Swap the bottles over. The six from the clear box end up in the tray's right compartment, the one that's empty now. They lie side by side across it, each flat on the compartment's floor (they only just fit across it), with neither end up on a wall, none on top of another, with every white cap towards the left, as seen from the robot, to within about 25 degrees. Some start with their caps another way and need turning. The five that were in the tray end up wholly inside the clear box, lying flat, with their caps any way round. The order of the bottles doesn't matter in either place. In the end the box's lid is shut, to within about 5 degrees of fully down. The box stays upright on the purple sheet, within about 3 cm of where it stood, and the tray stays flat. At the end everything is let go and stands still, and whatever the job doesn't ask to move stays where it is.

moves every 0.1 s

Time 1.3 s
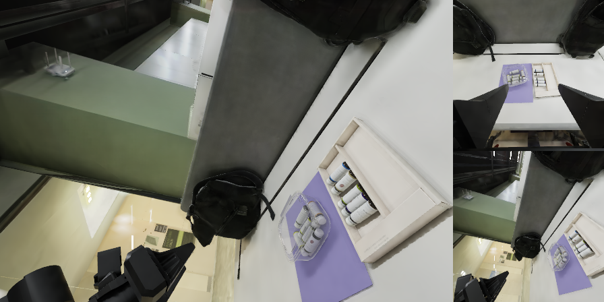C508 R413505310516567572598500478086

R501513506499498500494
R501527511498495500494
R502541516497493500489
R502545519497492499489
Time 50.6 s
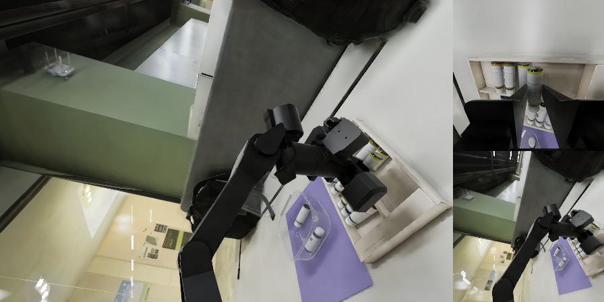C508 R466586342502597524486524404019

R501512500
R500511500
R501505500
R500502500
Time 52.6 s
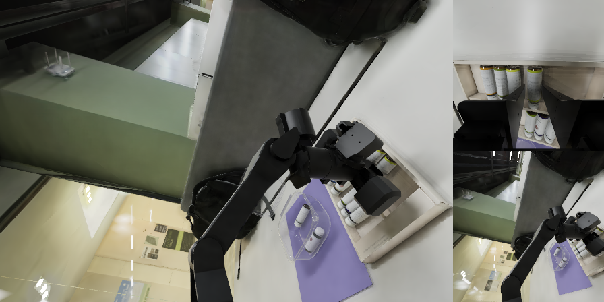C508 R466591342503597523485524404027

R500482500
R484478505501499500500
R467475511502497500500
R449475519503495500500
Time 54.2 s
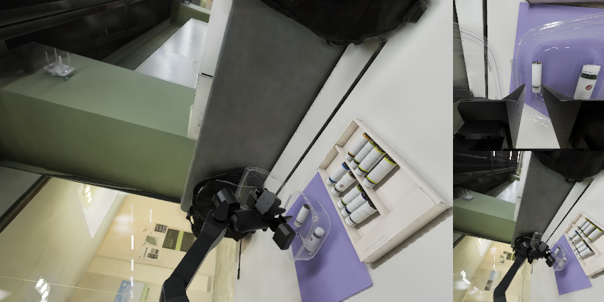C508 R400578373499590543507543410027

hold
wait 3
R501502500
R501504499500500501500
R501511502
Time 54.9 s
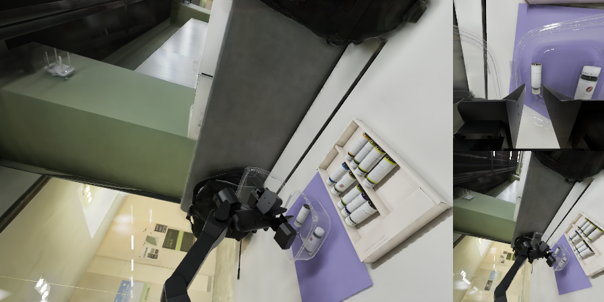C508 R401580373499590543506543410027

R500516505
R499520507
R499523506
R499520505
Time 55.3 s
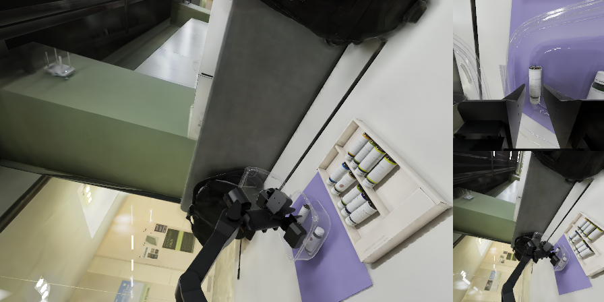C508 R401588375499591543506542410027

R499517503
R499511502
R500507501
R500507500
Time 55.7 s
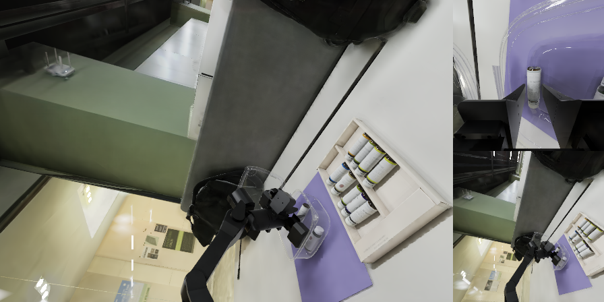C508 R401590376499590544506543410027

R500506499
R500506498
R500506498
R500506498
R500506498
R500506498
R499506498
R500507498
R500506498
R500501497
R500497496
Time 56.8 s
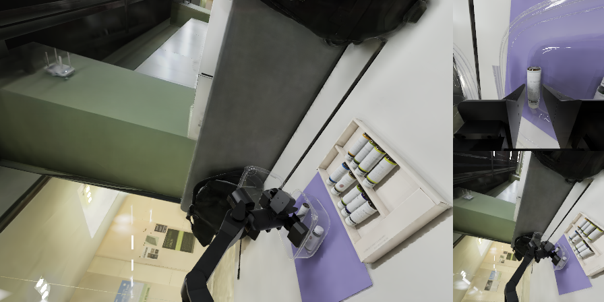C508 R401590376499590544506544410027

R500490495
R499483495
R500473493
R500468489
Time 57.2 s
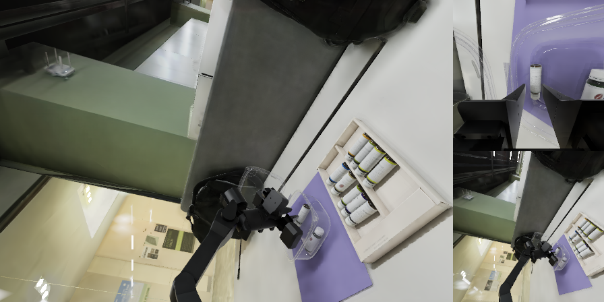C508 R401582374499590543506543410027

R500476490500487494494
R500485494501475488494
R500492499502463481489
R500497501502458478500
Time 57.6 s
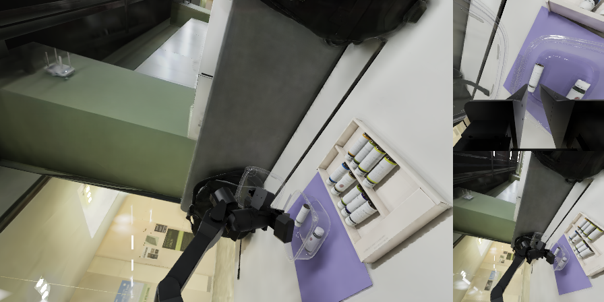C508 R401576373498590543546539420015

R499499504502454476490
R499502505502453475500
R499504505502454476495
R498504506503455476495
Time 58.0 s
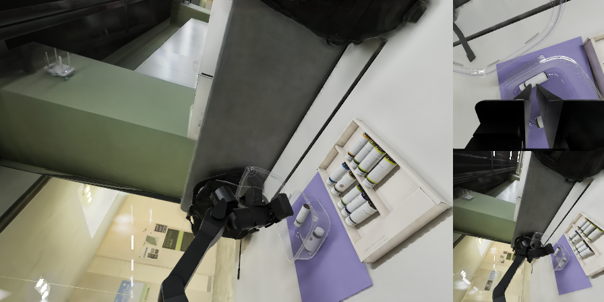C508 R399576376497590544593518469003

R499503505502462480495
R500503504502469483500
R499502502501482490500
R499501501501492495500
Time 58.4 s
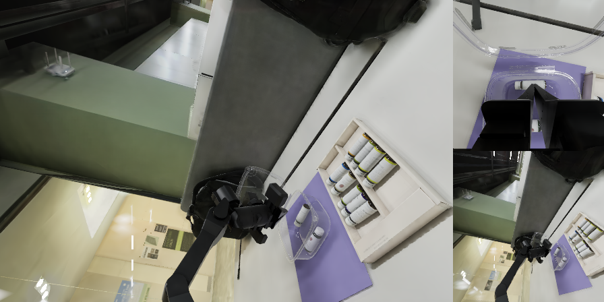C508 R398577377497589545600501506000

hold
hold
hold
hold
R500508504501499500500
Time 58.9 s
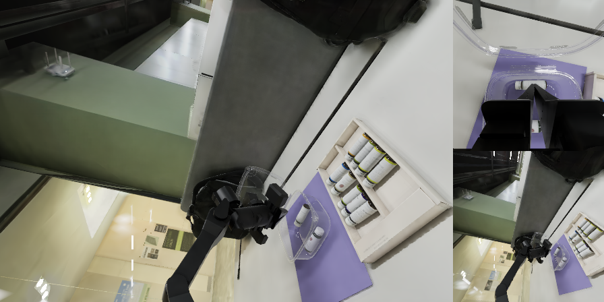C508 R398577377496589545600500507000

R501517508
R501523508501499501500
R500523506
R500517503
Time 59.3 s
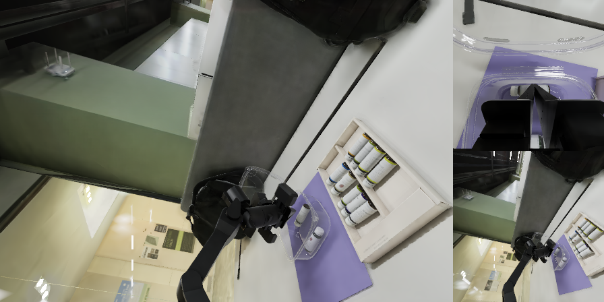C508 R398585380496588546600501507000

R499510501
R499505500
R500502500
R501503494497500499500
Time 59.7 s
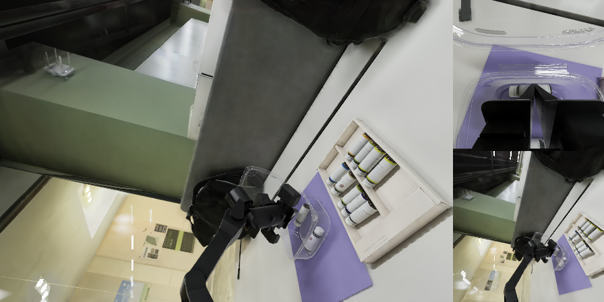C508 R398587380496588547600501508000

R501503489494500499500
R500502485495500499500
R502503484496500500500
R501499490
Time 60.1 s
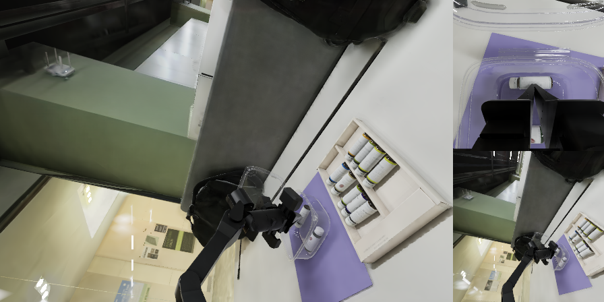C508 R398588375496591541600501507000

R500493496
R499491508503500500500
R498494517505500500500
R498502516505500500500
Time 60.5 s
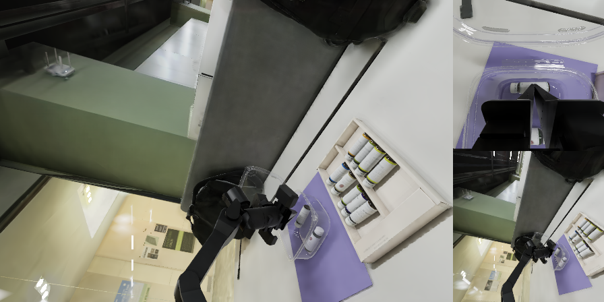C508 R398585378496589545600500508000

R499507511504500501500
R499509505
R500509501
R500505499499500499500
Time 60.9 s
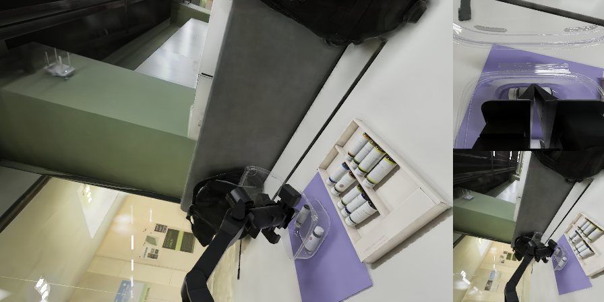C508 R398587380496588547600501508000

R501503496
R502503491495500500500
R501504486493500500500
R502503483492500499500
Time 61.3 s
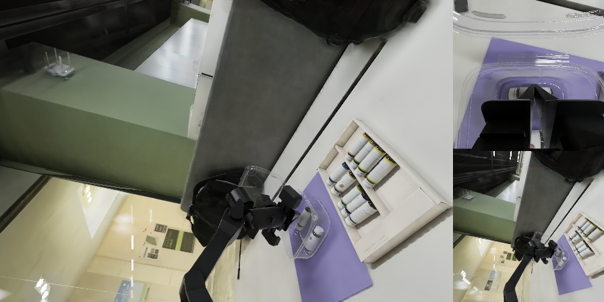C508 R398588377496591542600501508000

R501504481491500499500
R501504482491500499500
R501504483492500499500
R501502489495500499500
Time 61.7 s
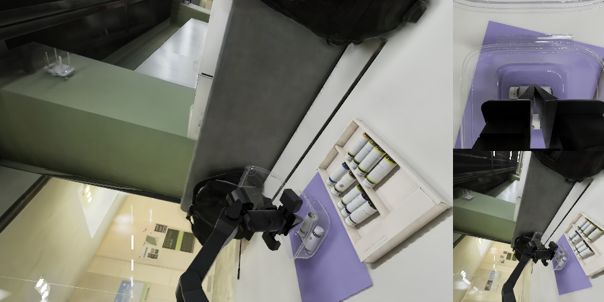C508 R398588371497595532600501507000

R501501494
R500498497
R501496497
R500491498
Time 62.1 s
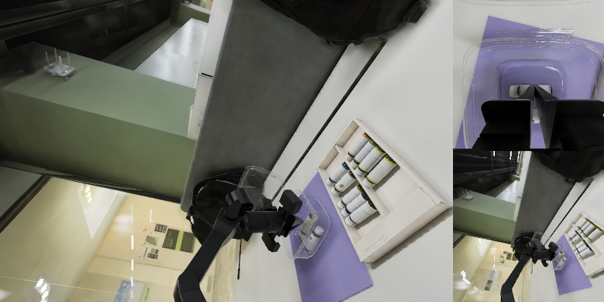C508 R398587370497595531600501507000

R499486499
R499488497499513505533
R500490495498526510533
R500493493496539514524
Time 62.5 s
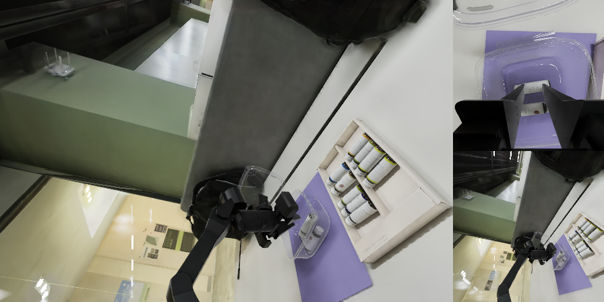C508 R399582369497596529598508484032

R500494492496545516500
R500494492496549516500
R500497491495551516500
R499497492495550515500
